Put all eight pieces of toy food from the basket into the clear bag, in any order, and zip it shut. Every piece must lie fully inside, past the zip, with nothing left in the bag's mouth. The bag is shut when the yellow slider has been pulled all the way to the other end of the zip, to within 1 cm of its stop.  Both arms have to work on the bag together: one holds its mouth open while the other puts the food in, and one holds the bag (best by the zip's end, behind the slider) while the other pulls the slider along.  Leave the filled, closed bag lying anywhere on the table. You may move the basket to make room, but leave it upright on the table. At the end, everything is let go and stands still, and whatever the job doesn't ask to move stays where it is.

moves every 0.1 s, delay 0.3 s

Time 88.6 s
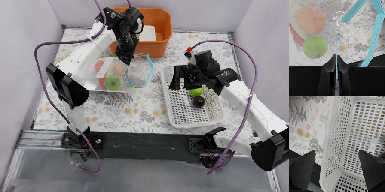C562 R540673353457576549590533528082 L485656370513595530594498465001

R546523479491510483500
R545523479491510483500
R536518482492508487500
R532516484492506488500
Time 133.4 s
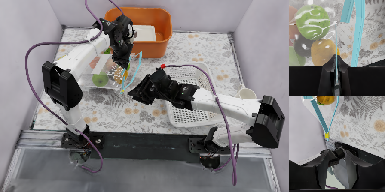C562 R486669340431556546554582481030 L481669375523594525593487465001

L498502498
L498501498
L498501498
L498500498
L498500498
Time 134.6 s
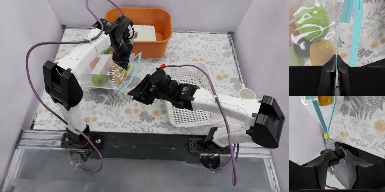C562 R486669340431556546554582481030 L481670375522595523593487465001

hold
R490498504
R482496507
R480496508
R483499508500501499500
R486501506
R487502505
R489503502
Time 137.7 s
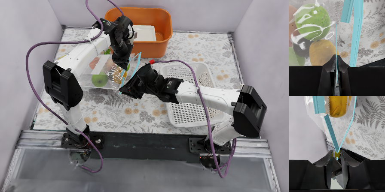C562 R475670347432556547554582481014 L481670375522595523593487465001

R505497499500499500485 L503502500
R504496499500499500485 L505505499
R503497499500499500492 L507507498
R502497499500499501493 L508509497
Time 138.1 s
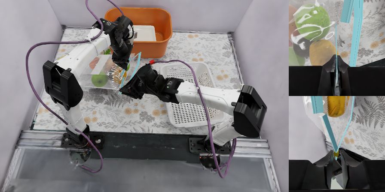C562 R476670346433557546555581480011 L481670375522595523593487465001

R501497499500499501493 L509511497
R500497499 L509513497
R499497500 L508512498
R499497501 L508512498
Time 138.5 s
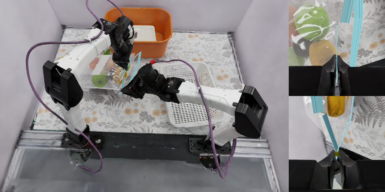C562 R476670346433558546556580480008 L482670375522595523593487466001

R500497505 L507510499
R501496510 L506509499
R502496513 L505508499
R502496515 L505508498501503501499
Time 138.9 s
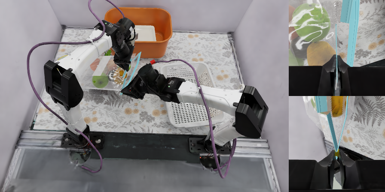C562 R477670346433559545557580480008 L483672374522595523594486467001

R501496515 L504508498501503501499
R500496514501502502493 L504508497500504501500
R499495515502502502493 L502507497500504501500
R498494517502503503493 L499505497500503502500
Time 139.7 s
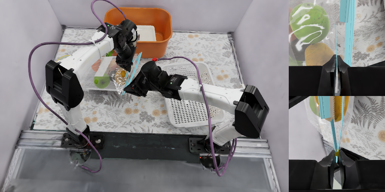C562 R480671348433560543558579480008 L485674374523594524593486467001

R493492513503502503493 L495501498
R493492512503502503493 L495501498
R493492512503502503493 L495501498
R494492512503502503493 L495501498
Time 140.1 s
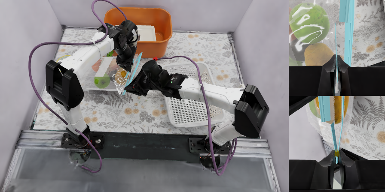C562 R480671349433560543558579480008 L486674374523594524593485467001

R494492510503502503493 L495500498
R495492507503502503493 L496500498
R496491506503501504493 L497500498
R496491505503501503493 L498500498
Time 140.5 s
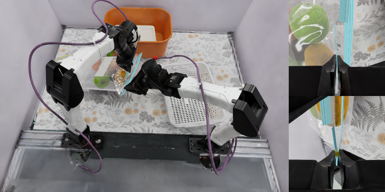C562 R480672351433561543558579479008 L485674374523594524593486466001

R497492504503501503493 L499499498
R497492504503501503493
R497492503503501503493
R497492503502501503493
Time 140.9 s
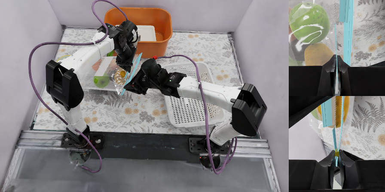C562 R479672351433560543558579479008 L485674374523594524593487465001

R498493503502501503493
R498493502502501502493
R498494502
R499495501
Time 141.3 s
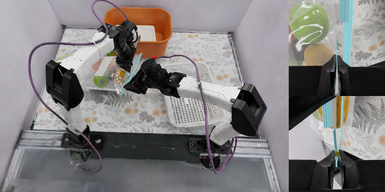C562 R479671352433560544557579479008 L485674374523594524593487464001

R499495500
R499495500
R499496499
R499496499
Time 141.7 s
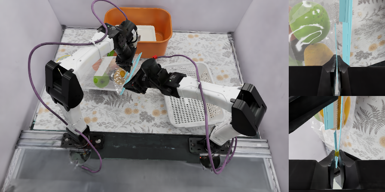C562 R479671352433559545557580480008 L485674374523594524592487464001

R499496499
R499496499
R499497499
R499497499
R499497499
R499497498
R499497498
R499497499
R500497499
R500498499
R500498499
R500497499 L497501501499499500515
R500498499 L493501502499499500515
R500498499 L487485498500499500517
R501500498 L479470494500498501506
R502502497 L474465483504500505511
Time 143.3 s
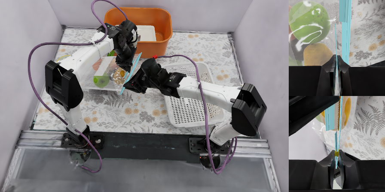C562 R479670353433558546556581480008 L485673374523594524592487464008

R504507496498499497493 L471465472508501509508
R506518496497499494493 L471471463512504513506
R507527498495500492493 L470477460514504516500
R509534497494501490494 L473478465517504516500
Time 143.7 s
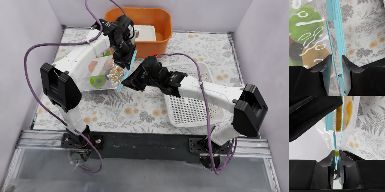C562 R477664354429552548551585483008 L482666373524593528591489461022

R510534498494501490494 L474475471520503514500
R509534497494501490494 L480472476524502511500
R509533497494501491494 L484470478527501509500
R507531496494500492494 L488475478527500508500
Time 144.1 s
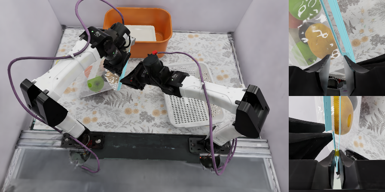C562 R476661353427549548548586486007 L472660360512592537587508452026

R505526495495499493494 L490480479527499507500
R502516495496499496494 L495490480527497506500
R500505495 L500496481528496505500
R498497496 L509503483529496502500
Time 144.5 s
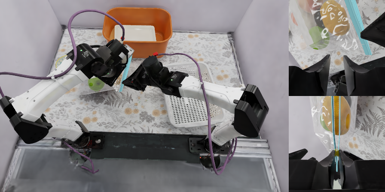C562 R478666354431554548553583482007 L465655349505583556578532446026

R498496497 L515506486529496500500
R498495497 L520507490530496497500
R498495497 L523507493529497495500
R498495498 L519502499523495492500
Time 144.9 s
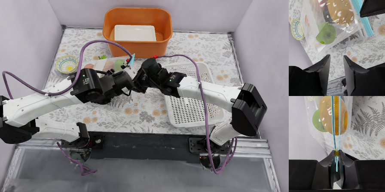C562 R479670353433558547556580480007 L463657340501569573565555448026

R498495499 L518502500522498492500
R499496499 L518501500521500491500
R499496499 L517502499518501492500
R499496499 L519503499517502492500
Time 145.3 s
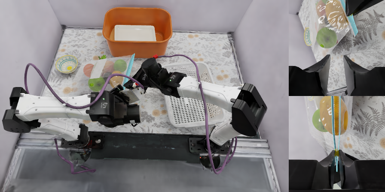C562 R479670353433558547556580480007 L467662336501551586557570457026

R499496500 L519501500517501491500
R499496500 L519501500517502491500
R499496500 L518500500514502490500
R499496500 L516500500513502490500
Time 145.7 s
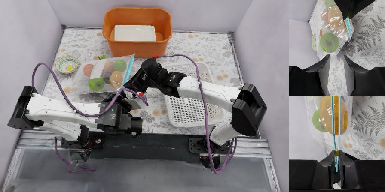C562 R479670353433558546556580480007 L469664336503538592551579466026

R499496500 L516500500513503490500
R500496501 L517502499513504492500
R500497501 L516503499513504492500
R500498501 L515500500510503489500
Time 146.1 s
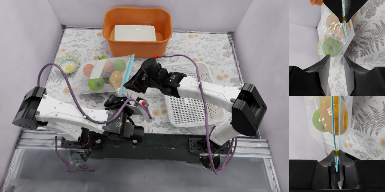C562 R479670353433558546556581480007 L471666335506528596546584473026

L514498500507502487500
L512496500504501486500
L512497499503501486500
L511497499503501487500
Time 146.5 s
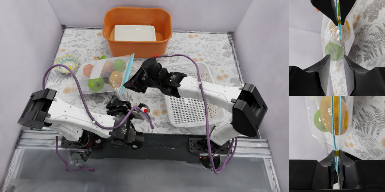C562 R479669353432557546555581480007 L472667336509519598541589479026

L511497499502501487500
L509498499502500488500
L507499499501500491500
L504499499500500494500
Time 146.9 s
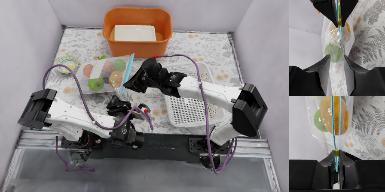C562 R479669353432557546555581480007 L473667336510517598543588480026

L503499500500500497500
L502499500
hold
hold
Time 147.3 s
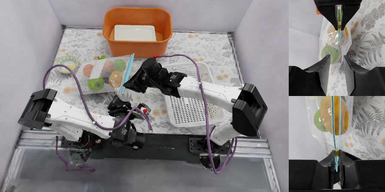C562 R479669353432557546555581480007 L475667335512515598550584481026

hold
L505499508
L509501515
L509501521
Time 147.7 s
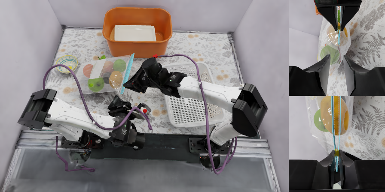C562 R479669353432557546555581480007 L475667335512515598552584481026

L508502524
L510502523500501503500
L512503522500502503500
L511503515499503503500
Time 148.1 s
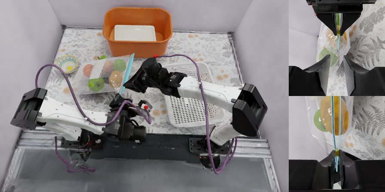C562 R479669353432557546555581480007 L477667339511515598553583481026

L510503509498504501500
L510503504497505500500
L506505502497504500500
L503508502496503501474
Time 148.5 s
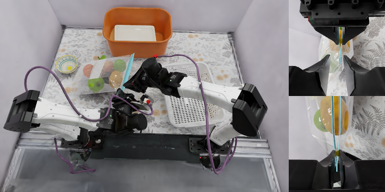C562 R479669353432557546555581480007 L478667345509512599551584485026

L501509502496503501474
L501508502497503501485
R501502499 L499506502
R501502499 L499506501
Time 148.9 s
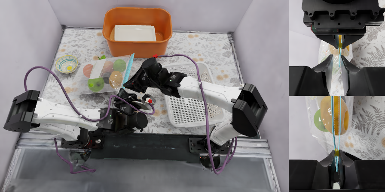C562 R479669353432557546555581480007 L480666345511513599552584483009

L499505501499500503500
R505501514 L498504500499500503499
R509500528 L498504500499500503499
R508500527 L498503500499499503499
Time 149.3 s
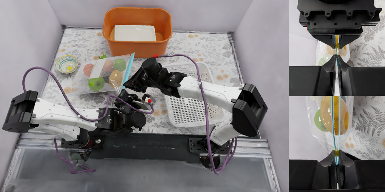C562 R479669354433557547555581480007 L480667345513514598553583481002

R510498539 L496502500500499503499
R513495549504502500494 L495499500501498503499
R511492546505502500494 L494497500502498502499
R514490551505503500494 L494497500502498502499
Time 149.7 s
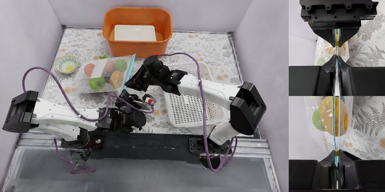C562 R480671355431558542555581479007 L481668345515516597552582478002

R516488555506503500494 L494497500502498503499
R516488551506504500494 L494497500502498503499
R518487555506504500494 L494498500502498503499
R519486555506504500494 L493498500502497503499
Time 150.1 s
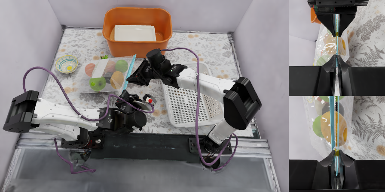C562 R482672363430559540555580478007 L482668345515517597553582478002

R515486548506503500494 L493498500502497504499
R515487550506503500494 L493498500502498504499
R515487551505502501494 L494498500502498503499
R513489544505501501494 L496498500502498502499
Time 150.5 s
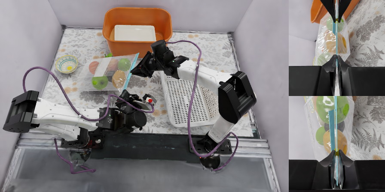C562 R487673375431559541556580478007 L482668345515516597553582478002

R515491544504502501494 L498499500
R515493540503502500494
R514493541503501499494
R511495532
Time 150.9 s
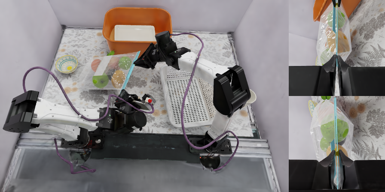C562 R490671387431558543555581479007 L480668345513515598551584480002

R511497528 L502500499
R511498524 L503500499
R510498523 L503500499
R510499522 L503500499
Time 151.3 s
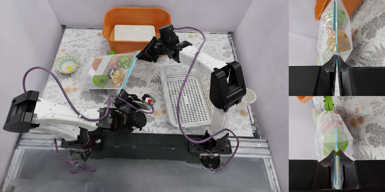C562 R493670395431557545554581480007 L479668346512515598550584481002

R508499517 L503500499
R507499516 L503500499
R507499515 L503500499
R507499517 L502500500
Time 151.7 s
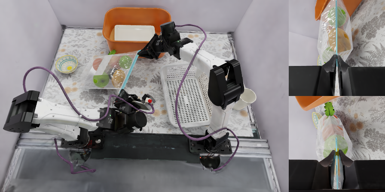C562 R494670400431557545555581480007 L479668346511514598550585482002

R507499517
R507499516
R506499513
R505499511
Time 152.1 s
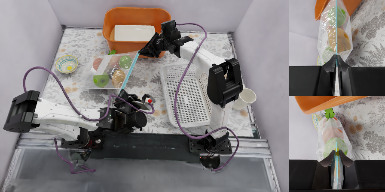C562 R495670402432557545555581480007 L479668346511514598550584482002

R505499511
R505499511
R505499511
R505499510
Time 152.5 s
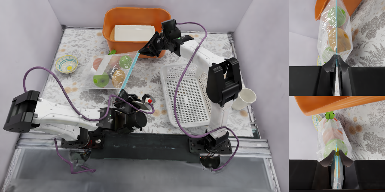C562 R495670403431558544555581480007 L479668346511514598550584482002

R505499510502503500494
R505499510502503500494
R504499509502503500494
R504498509502503500494
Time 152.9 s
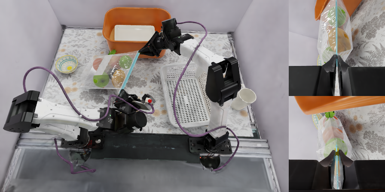C562 R495670403430558542555581480007 L479668346511514598550584482002

R504498509503503500494
R504498509503503500494
R504498508503503500494
R503498508503503500494
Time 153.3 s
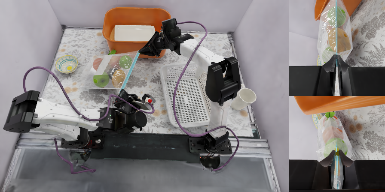C562 R495670403430558542555581480007 L479668346511515598551584482002

R503498508503503500494
R503498508503503500494
R503498508503503500494
R503498508503503500494
R503498508503503500494
R503498508503503500494
R503498508503503500494
R503498508503503500494
R502498506503503500520
R502498504503503500520
R514490501502503500517
R517486482498498500500 L499498499
R511484465494492500500 L499497500
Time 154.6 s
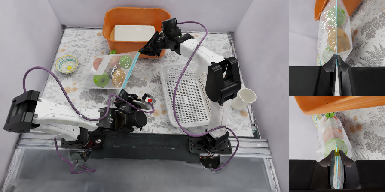C562 R497670405431557545554582480016 L480668346512515598551584481002

R513482450494490500500 L506506498
R516487438492488500500 L513514496
R519496430490487500500 L519522494
R519504428489487500500 L521524494502499497499
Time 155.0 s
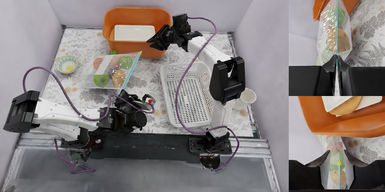C562 R508665414437553557553583480025 L480669346513516598549585480002

R518509428489486500500 L521521495502497494499
R517512428488486500500 L521518495503497491499
R506512436488486501500 L518510497503496491499
R495513445489486501500 L518513497504496490499
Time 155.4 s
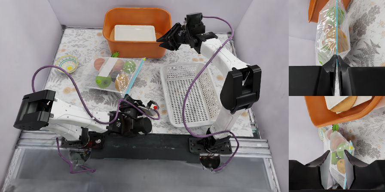C562 R520658407439552559553583482025 L484677344514519597542588477002

R484515453489486501500 L520518497505496490499
R480519456488486501500 L517516497505497491499
R480519457487486501500 L516520497505497491499
R480519457487486501500 L515519499505497489499
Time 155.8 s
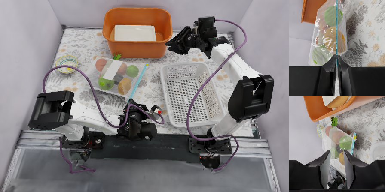C562 R528656400439552560553583482025 L488685342513520597542588476002

R480519457487487501500 L514523499504497488499
R483516462488489501500 L512524499502498488499
R485509469491491502500 L510515500501498487499
R491501481495494502500 L508510500499499488499
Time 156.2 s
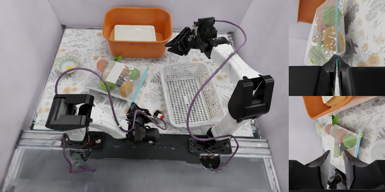C562 R528657398438553557554582482025 L490693341512517598539590480002

R497499491497497502500 L507508499498500489527
R500500498 L507508499498500489527
L506507500499500491522
R501501502 L504506500499499494500
